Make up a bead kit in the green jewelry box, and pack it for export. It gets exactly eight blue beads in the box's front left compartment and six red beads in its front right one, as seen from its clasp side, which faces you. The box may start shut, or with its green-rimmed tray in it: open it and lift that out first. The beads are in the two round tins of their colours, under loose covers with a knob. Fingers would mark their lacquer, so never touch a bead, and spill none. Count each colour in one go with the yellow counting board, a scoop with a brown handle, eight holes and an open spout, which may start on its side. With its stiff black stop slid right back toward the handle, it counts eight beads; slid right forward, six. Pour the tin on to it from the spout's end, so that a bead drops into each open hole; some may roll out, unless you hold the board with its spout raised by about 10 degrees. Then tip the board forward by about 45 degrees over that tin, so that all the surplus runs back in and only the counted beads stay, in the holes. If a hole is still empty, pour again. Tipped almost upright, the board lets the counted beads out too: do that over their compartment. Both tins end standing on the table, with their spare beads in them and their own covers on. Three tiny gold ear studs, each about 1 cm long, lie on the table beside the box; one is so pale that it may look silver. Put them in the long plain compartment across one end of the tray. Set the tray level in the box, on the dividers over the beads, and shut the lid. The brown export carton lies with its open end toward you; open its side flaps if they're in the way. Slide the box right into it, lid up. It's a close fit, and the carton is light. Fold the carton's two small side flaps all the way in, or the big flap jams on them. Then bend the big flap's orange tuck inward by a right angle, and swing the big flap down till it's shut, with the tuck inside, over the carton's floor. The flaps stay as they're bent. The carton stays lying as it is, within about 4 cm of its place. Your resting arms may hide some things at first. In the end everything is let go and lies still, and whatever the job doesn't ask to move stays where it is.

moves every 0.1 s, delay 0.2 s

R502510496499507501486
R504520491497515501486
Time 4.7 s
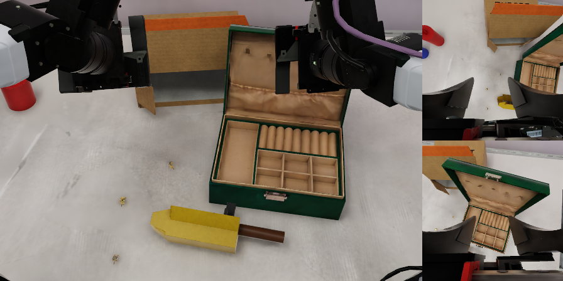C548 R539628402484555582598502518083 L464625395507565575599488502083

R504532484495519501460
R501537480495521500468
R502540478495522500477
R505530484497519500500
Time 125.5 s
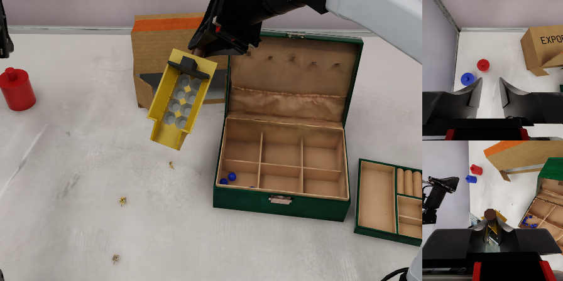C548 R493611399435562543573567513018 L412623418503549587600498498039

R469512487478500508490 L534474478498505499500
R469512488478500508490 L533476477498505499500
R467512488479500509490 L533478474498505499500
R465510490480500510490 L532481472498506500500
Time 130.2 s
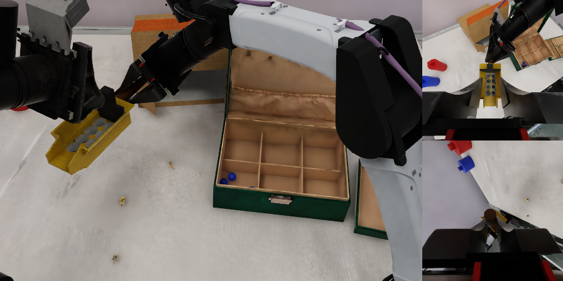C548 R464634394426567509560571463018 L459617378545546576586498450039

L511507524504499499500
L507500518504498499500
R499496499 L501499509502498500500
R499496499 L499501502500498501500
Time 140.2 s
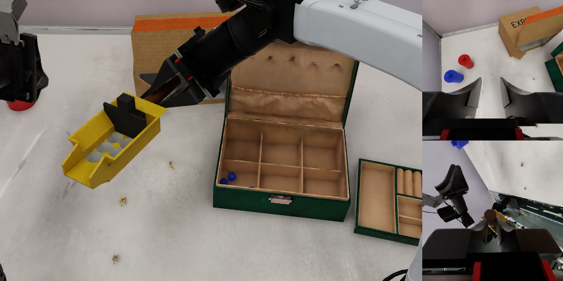C548 R481616369425566502559569458018 L426629404518541589598504479043

R519508492502494508490 L478509530506490498500
R523519495501494508490 L474511535506489498500
R517517497501495507490 L478509529505490497500
R513520501501494507490 L477505530506490497500
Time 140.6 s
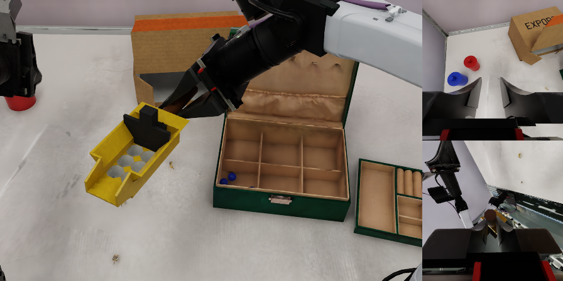C548 R488615366422563501558572462018 L420634411512541590599505485043

R512523504501494507490 L477499533508489497500
R515532506500495507490 L473500539509488498500
R513530505499496506490 L477498535509489498500
R510530506499495505490 L474496534509487497500
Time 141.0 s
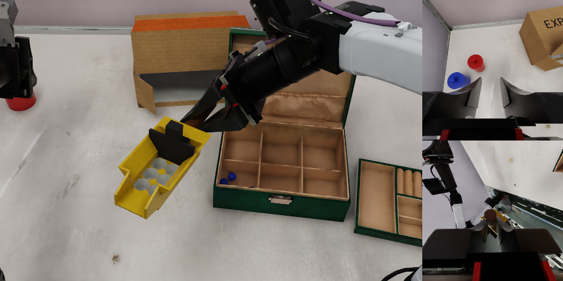C548 R495624367421561500556573462018 L413643419503542590600504495043

R506526507499495506490 L474491532510486497500
R506529508498495505490 L472489533510485496500
R506534507496496503490 L474491529509486496500
R505532505495496502490 L478493523507488496500
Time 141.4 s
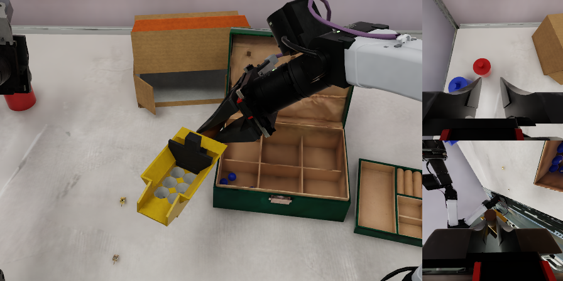C548 R499630369419559501555575463018 L407647426494541591600504504043

R503527501494497502490 L484493517506491497500
R502521499494498501490 L488494513504493497500
R502520497493499500490 L491495510503494497500
R502519497492499499490 L493496509503495497500
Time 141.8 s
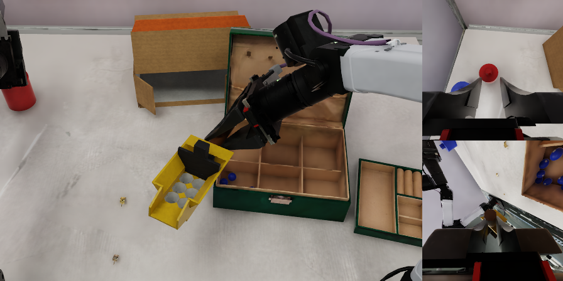C548 R502638372420560500555574462018 L402649431486540591599503514043

R502520497491500499490 L494498507502496497500
R503522498490500498490 L495500506501496497500
R504523497490501498490 L495500506501496497500
R503521496490501498490 L495498506501497497500
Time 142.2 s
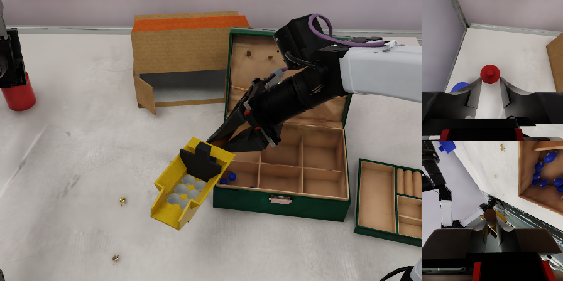C548 R502639373420561500556573460018 L401650432484541590599502516043

R502518495491500498490 L496497505501497497500
R501516496492500499490 L497497504501498497500
R500515496492500499490 L497497503501498497500
R501515496493500499490 L498497503501498497500
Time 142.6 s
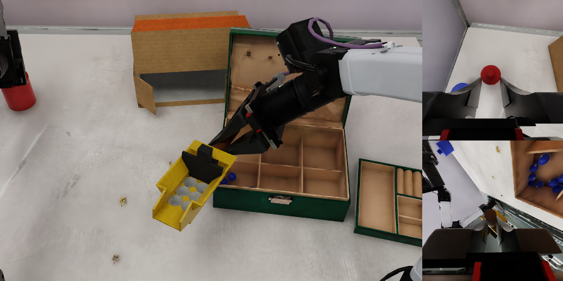C548 R503641373421561499556572458018 L400650433483541590598503517043

R501514496493500499490 L498497503501498497500
R501513496493500499490 L498497503501498497500
R500507496495500500490 L498499501
R499501497497500501490
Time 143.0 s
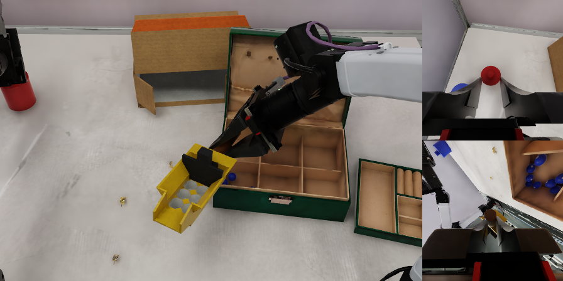C548 R503644372422563497557569456018 L400650434483541590598501518043

R499497497
R499496498
R499496499
R499497499
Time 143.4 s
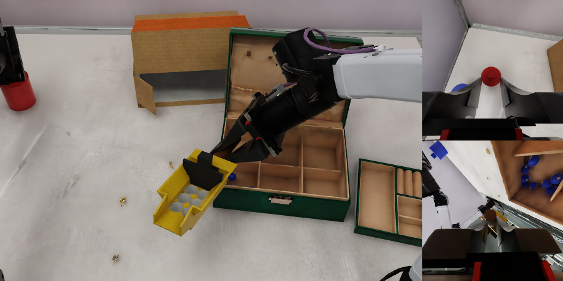C548 R503645372422563496557568454018 L400650434482541590598499520043

R499498500
R500498500
hold
hold
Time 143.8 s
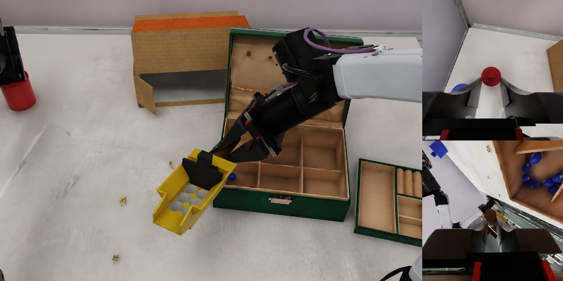C548 R503645372422562495557568453018 L400650434482541590598499520043

L499498506503500501500
L498495513505500501500
L497499519506500502500
L496499523506500502500
L497495521507500502500
L498495517506500501500
L499494513506500501500
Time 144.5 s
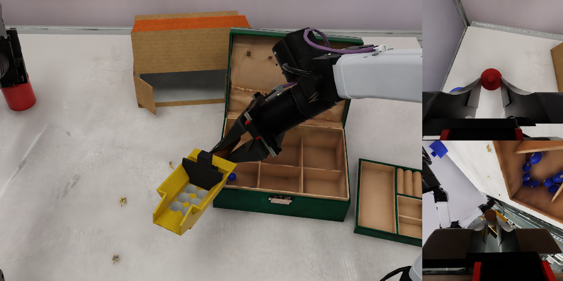C548 R503645372422562495557568453018 L399654438482541589598499520043

L499495512505501501500
L500497509504501501500
L500497506502501501500
L501498503
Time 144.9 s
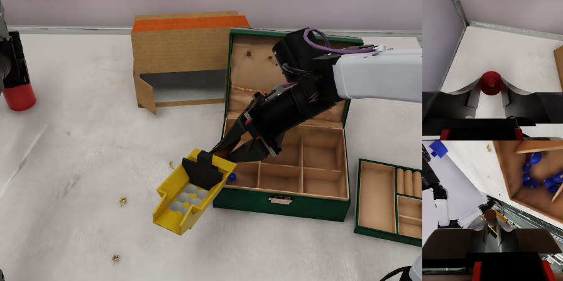C548 R503645372422562495557568453018 L398656439482541590598499520043

L501500501500501500500
hold
hold
hold
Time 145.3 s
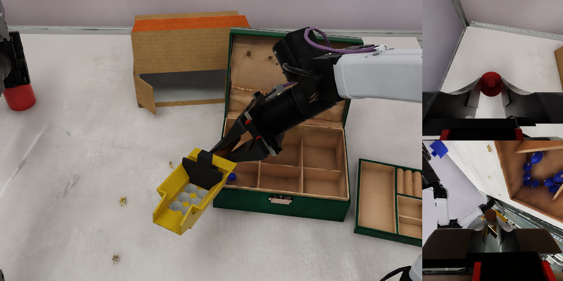C548 R503644372422562495557568453018 L398656440482541590598499520043

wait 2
L501500501500500500466
L500501501500500500466
L501501501500500500475
L501501500500500500491
L501501500500500500491
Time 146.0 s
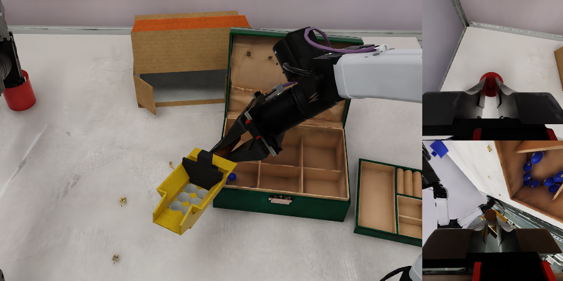C548 R503644372422562495557568453018 L398656440482540590598499520019

L501501500500500500491
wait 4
L501500498497500500490
L501499496495500499490
L501491497495500499490
L501482498495500499490
L501474500497500500490
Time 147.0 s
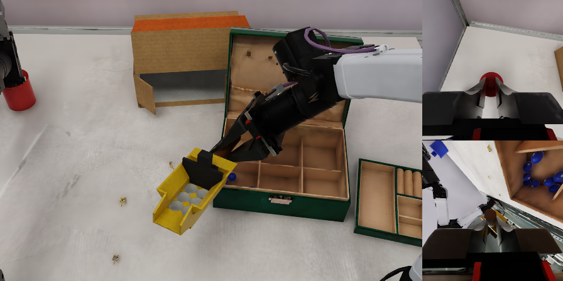C548 R503644372422562495557568453018 L398656440482542589598499520019

L500466501
L499463502502500501490
L498461504505500501490
L498463504507500501490
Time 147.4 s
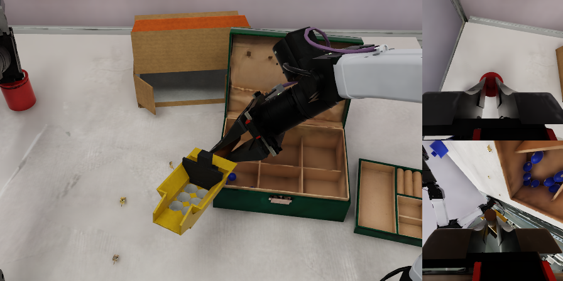C548 R503644372422562495557568453018 L398655441483548586598499520019

L499466505509500502490
L499469504508500502490
L500469504508500502490
L499469504508500502490
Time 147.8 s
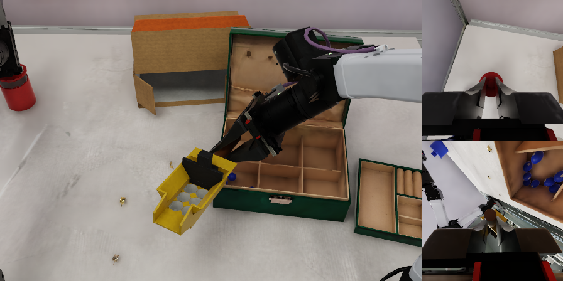C548 R503644372422562495557568453018 L398653441483547586598499520019

L499469504508500502490
L502472506507497501490
L506474508506493500490
L519478513505493500490
L532482518504494499490
L528489514502495499490
L528497513500496499490
L527506513498495499490
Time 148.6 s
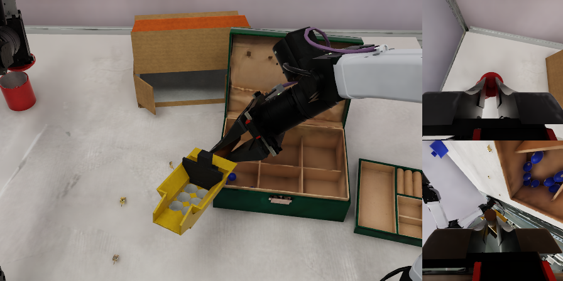C548 R503644372422562495557568453018 L407646446480542588597499522019

L522509511497495499490
L527507514498496499490
L532503516500497499490
L526500515501497500490
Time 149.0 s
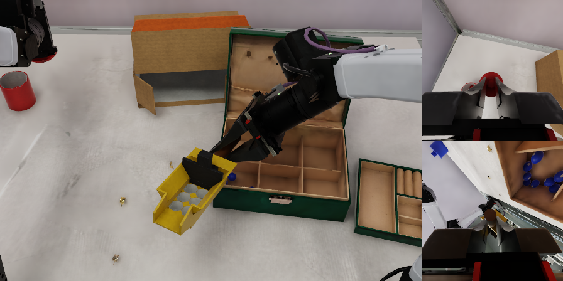C548 R503644372422562495557568453018 L414647450479543588597499524019

L526498519506498499490
L525497522509498499490
L517510519509499499490
L512522515507501500490
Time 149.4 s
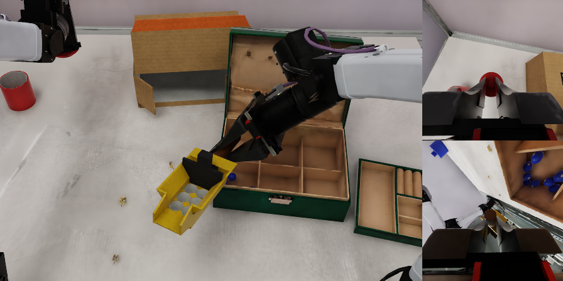C548 R503644372422562495557568453018 L425648455480541589597499523019

L505532508505501500490
L501536503503501500490
L501533500
L501529499500501500490
